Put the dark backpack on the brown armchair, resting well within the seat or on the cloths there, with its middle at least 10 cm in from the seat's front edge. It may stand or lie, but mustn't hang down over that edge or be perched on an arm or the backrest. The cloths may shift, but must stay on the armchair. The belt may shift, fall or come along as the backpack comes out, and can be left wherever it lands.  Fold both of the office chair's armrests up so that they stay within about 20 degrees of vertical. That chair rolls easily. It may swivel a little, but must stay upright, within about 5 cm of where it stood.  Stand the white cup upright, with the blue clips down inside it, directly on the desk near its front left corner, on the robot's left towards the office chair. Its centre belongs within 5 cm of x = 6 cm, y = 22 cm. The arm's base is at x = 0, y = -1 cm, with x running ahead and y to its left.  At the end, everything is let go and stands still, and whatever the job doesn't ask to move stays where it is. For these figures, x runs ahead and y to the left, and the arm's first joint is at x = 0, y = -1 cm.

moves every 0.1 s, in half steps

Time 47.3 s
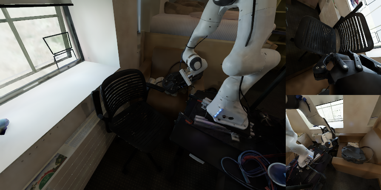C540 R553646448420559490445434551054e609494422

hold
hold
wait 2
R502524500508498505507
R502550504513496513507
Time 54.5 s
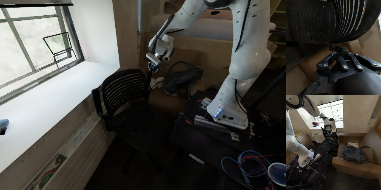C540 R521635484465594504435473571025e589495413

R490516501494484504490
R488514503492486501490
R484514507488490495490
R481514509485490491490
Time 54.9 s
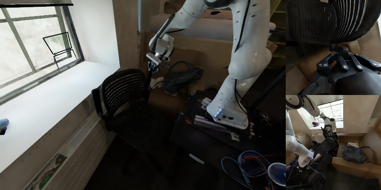C540 R521635484464593501433473569025e590495414

R477512516481492485490
R473512520476494480490
R476512522476496476490
R481512521476498476490
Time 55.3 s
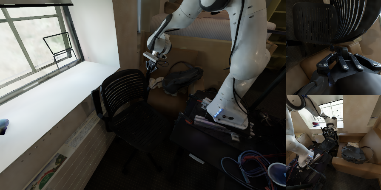C540 R517634486470595494429482568025e586498415

R489512517476500478490
R495512514478502478490
R503512510483502481537
R508512505485502483537
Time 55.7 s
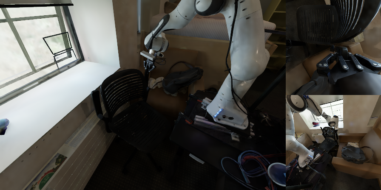C540 R514634488474596489429488569025e584501416

R514512501487502485537
R525524508493500486528
R539544509495498484519
R547558511495498484509
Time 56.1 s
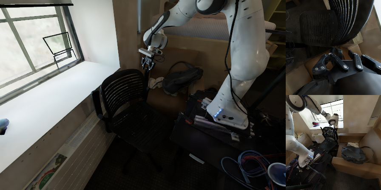C540 R512629487475596486429492570062e584500416

R539558511497498486500
R523548510497500490500
R506534506
R496516504
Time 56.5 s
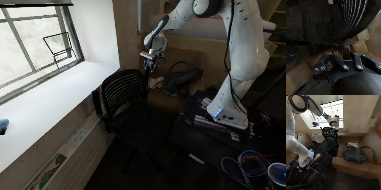C540 R516636488480597484429497570062e582503418

R492502503
hold
hold
R504462494
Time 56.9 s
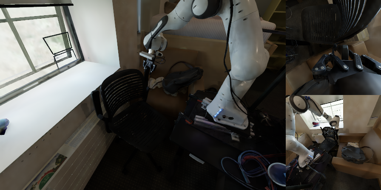C540 R515636489480597484429497570062e582504418

R505426490
R507390487
R509364483
R513352479
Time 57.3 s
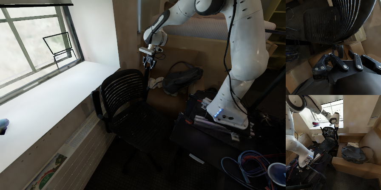C540 R515624489481597484428497570062e584500414

R516352475
R518394475
R518438475
R516474477
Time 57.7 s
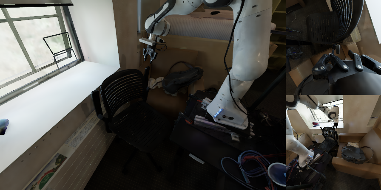C540 R515609489480597484429497570062e588493410

R517494479
R515498481
R513494485
R509490489
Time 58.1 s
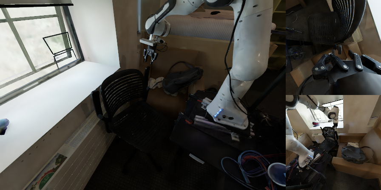C540 R516610487481597483429498570062e589492409

R506488494
R502490496
R500496500
hold
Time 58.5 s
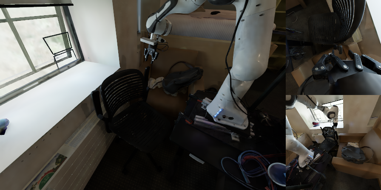C540 R517608486480597484429497570062e590491408

R498504502
R496506504
R496504504
R496502504
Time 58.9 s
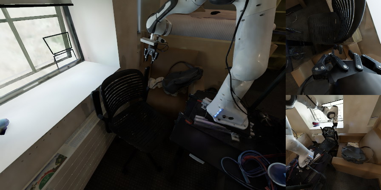C540 R517608486480597484429497570062e590491407

R496502504
R496502504
R496502504
R496502504
R494504498500496500500e496502500
R483504485500490502500e494502496
R469506462500482502500e489500491
R451510433498472502500e485500483
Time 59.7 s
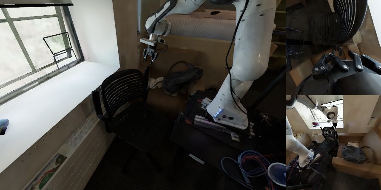C540 R515608483481597484425496566062e589491407

R435512400498462504500e480498473
R424516369496452504500e477494466
R418518337494444506500e477492458
R418516311493434509500e478490449
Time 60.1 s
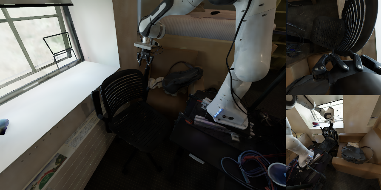C540 R503611465484597479411495545062e585491402

R422514285491426511500e482486441
R431512260489420513500e485484433
R443510237487412513500e491480424
R461506216487406515500e496478420
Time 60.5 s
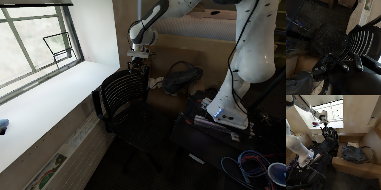C540 R490616430491595471400492503062e580490393

R485498295489432511500e506480441
R503498285487430511500e512478439
R519498270485420513500e515478435
R538502225481402515500e517478425
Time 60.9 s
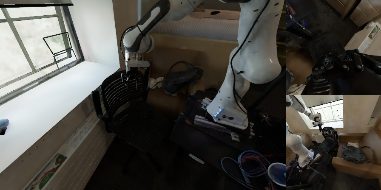C540 R487618396500594465408486463062e579489383

R537498285485426511500e518480441
R556498271483422511500e523480436
R581498264479412514500e529478434
R615500233475396514500e537478425
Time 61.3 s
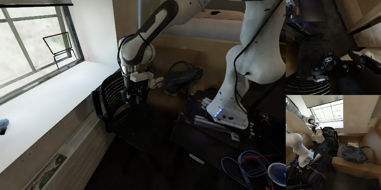C540 R492620364511592462430480432062e579488373

R596496299479424510500e534480445
R618494295479420510500e540480445
R644494299475410510500e546478445
R683496282469394510500e556478440
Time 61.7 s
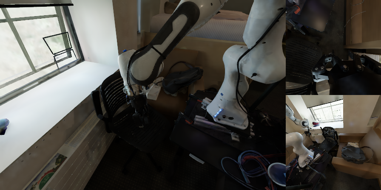C540 R511623326527589462477468408062e583486361

R647492337474422508500e547480457
R665492344474420508500e553480458
R684490358470414506500e559480462
R722492356464400507500e567478459
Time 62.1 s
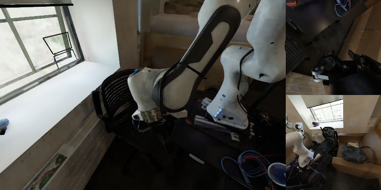C540 R536624300541586468522457412062e589485353

R673490395472426502500e554482472
R688490406472424502500e558482476
R697488424468418500500e561482480
R728488431462408499500e569480481
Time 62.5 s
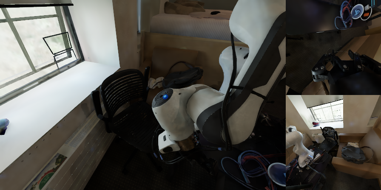C540 R561626286551583477553449432062e595484347

R749490444462404495500e575480483
R750488464461404493500e577480488
R738486487463408491500e574480495
R719486508465414490500e568482503
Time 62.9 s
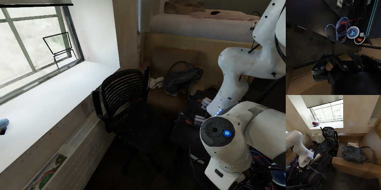C540 R597627278561579493576439476062e605482341

R698484524465422488500e563482509
R679482535467428486500e557482516
R659482543471434486500e551484518
R642482546473442486500e546486521
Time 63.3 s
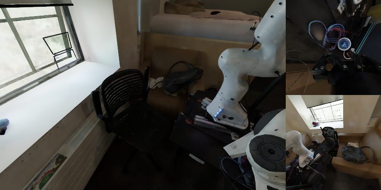C540 R628628283565576510573435521062e614481340

R624482545477450486500e540486521
R603482543479458485500e534488522
R585480536483466487500e526488522
R564480529485476489500e520490523
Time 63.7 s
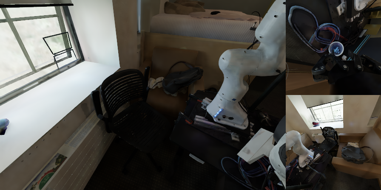C540 R643628289564574520562434543062e619480340

R543480519489486491500e514490521
R527480510493494492500e508492522
R518480503495498492500
R512480499496502494500
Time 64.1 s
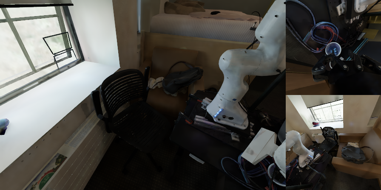C540 R646628291564573522559434548062e620480341

R512480499496502494500
R512480497496504494500
R512480499498504494500
R510482499498504496500
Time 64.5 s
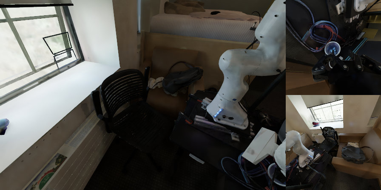C540 R647627291565573521558434548062e620480341

R506488500
R502494500
hold
hold
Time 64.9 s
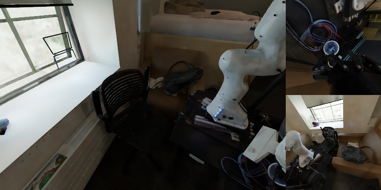C540 R647625291566572520558434548062e620479343

hold
hold
hold
hold
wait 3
